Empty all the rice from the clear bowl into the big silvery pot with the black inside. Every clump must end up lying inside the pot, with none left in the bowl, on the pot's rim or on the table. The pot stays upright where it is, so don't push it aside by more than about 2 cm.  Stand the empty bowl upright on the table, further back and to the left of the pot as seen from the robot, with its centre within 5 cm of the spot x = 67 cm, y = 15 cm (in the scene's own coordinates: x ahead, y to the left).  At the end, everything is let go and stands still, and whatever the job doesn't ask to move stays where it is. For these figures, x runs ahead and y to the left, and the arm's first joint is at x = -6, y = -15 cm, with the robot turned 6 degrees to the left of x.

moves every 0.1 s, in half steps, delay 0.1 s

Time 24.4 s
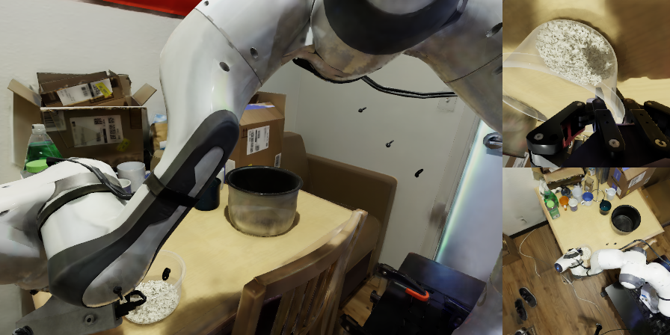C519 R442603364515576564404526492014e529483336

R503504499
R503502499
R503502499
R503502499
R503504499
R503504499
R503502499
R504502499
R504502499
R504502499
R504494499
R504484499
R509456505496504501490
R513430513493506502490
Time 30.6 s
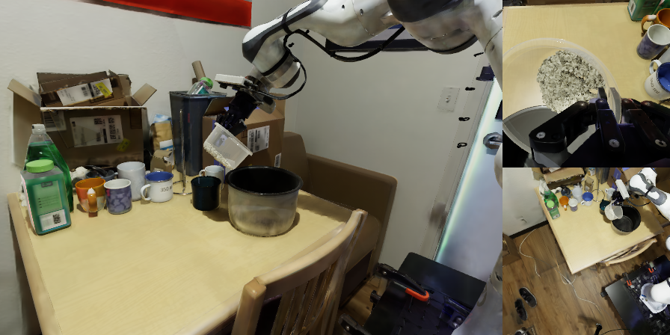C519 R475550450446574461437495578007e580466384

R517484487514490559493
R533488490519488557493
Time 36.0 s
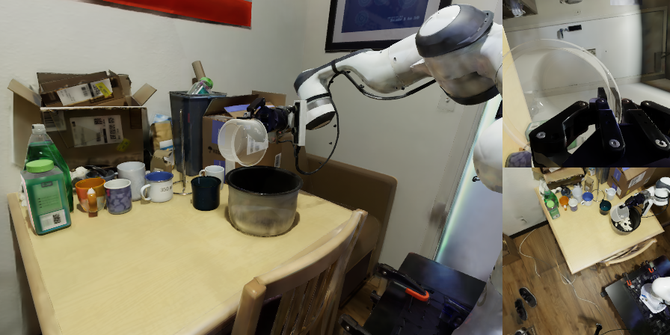C519 R491530436431499427492401509008e604483398

R388558407581476466493
R391566409579476465493
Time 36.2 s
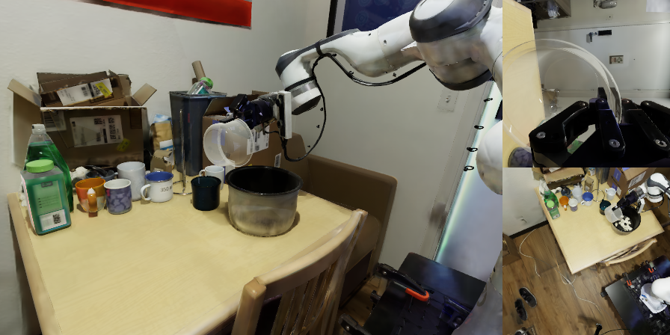C519 R480532429437520425484402487008e596477395

R396574413579476465493
R400580416579474465493
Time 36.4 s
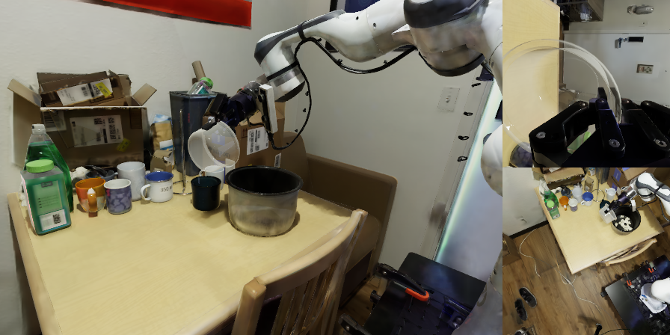C519 R470536423444541428477409466008e588471390

R402588421578474463493
R405592426576476462493
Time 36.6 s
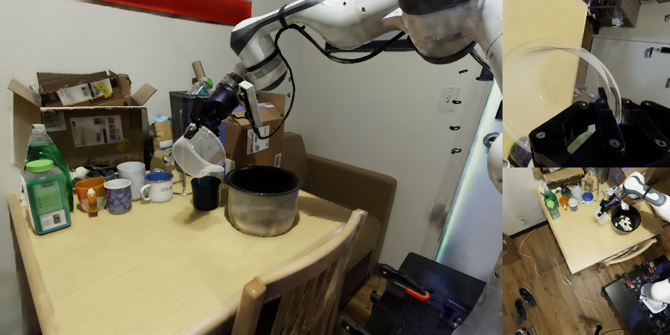C519 R460541416453560435473421446008e579467385

R405602432576478462493
R407608437576478462493
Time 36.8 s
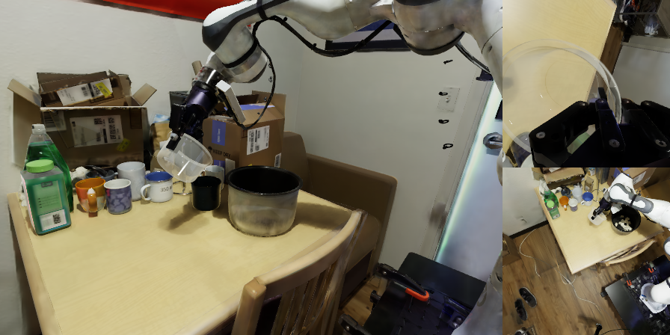C519 R451547410464577447470437428008e571465379

R409618444573480463493
R409626450573480463493
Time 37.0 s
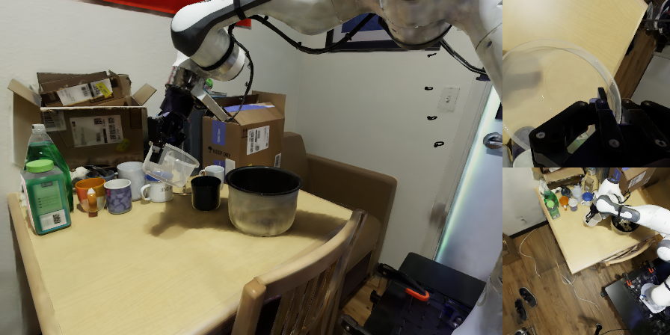C519 R442555404477592468471462412008e560465371

R411642457569480464493
R409662463564482467493
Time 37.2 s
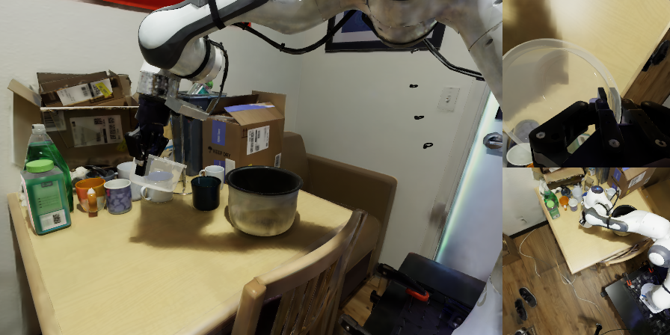C519 R437560401484597482473479406008e554467367

R418682473549486472493
R425698483537490477493
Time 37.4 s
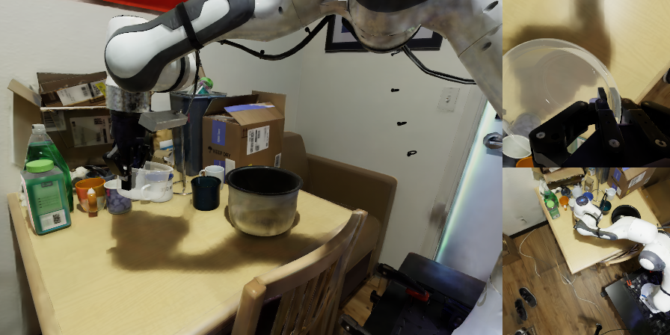C519 R430568396493600500477498403008e545472361

R448690497522494484493
R465678509510498491493
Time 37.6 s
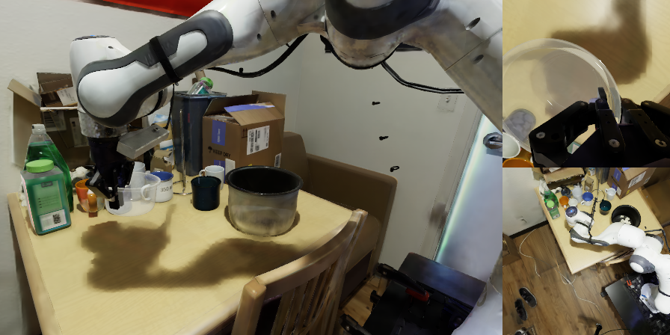C519 R424579394497599510480510402008e538480357

R482650515502502494493
R495626515
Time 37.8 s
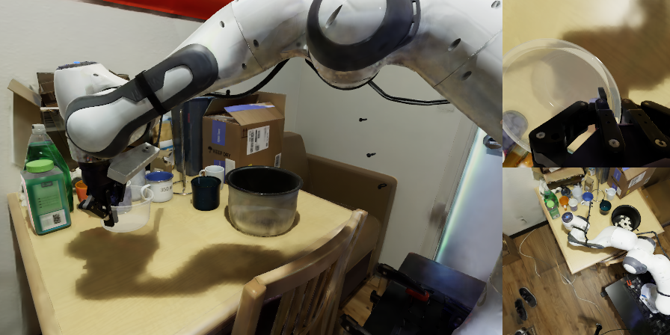C519 R421589393499599514482513403008e533488355

R501598511497504495493
R506580502497502495493
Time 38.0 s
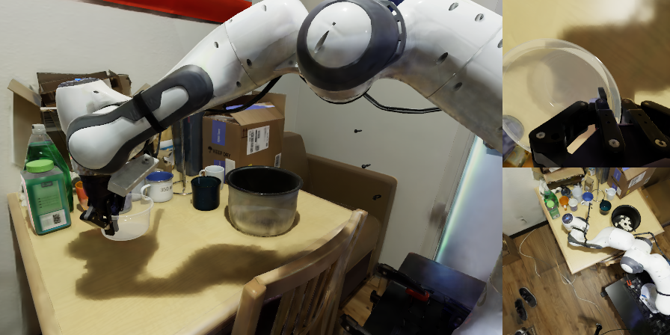C519 R420595395499599514481514403008e531493356

R506566496497502495493
R509558492497502495493
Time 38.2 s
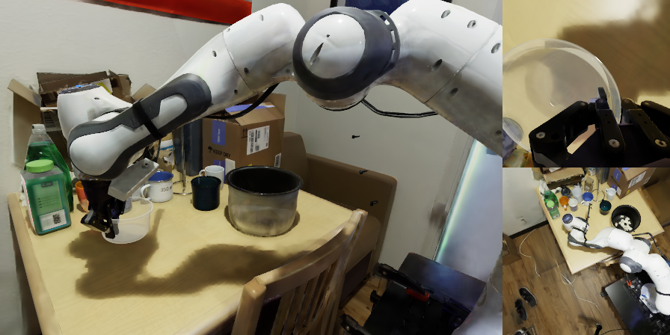C519 R420597396499599514481514403008e530495356

R513554494496502494493
R515554494496502494493
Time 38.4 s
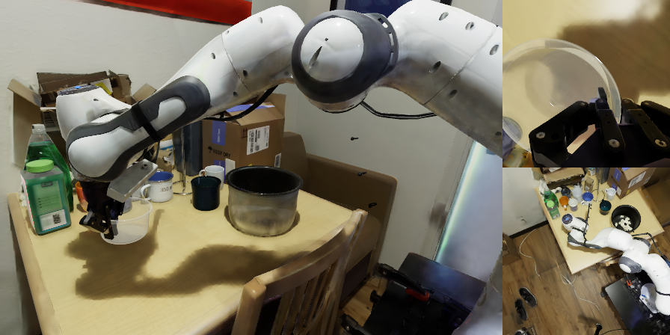C519 R419598396498599515481514403008e530496356

R516554495496502494493
R519554494496502494493
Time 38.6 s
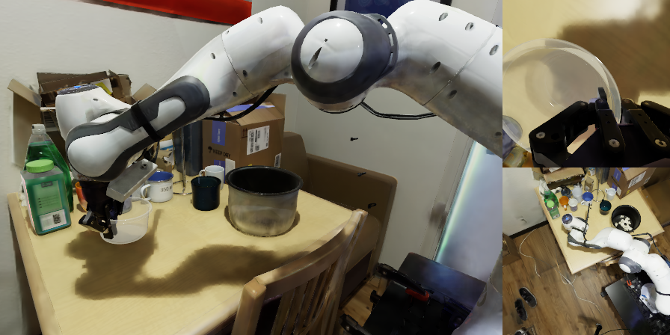C519 R419598396498599515481514403008e530497356

R516550495496502494493
R511534497
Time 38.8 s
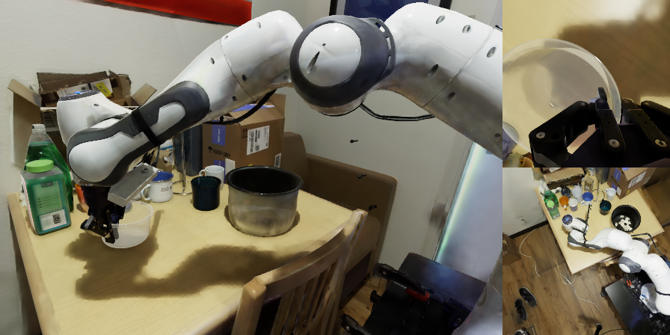C519 R420601395500599514481514403008e530498356

R504514499
hold
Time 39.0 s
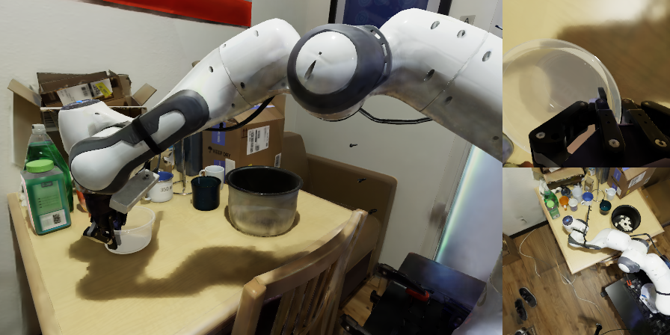C519 R421604395501599514481513403008e529500356

hold
R503500497
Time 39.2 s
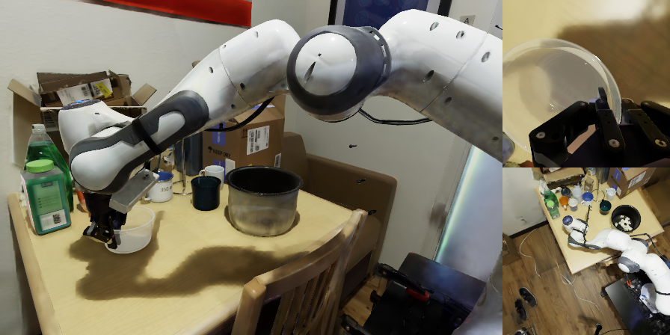C519 R421604396500599514481513403008e529500356

R503500497
R503500497
R503500497
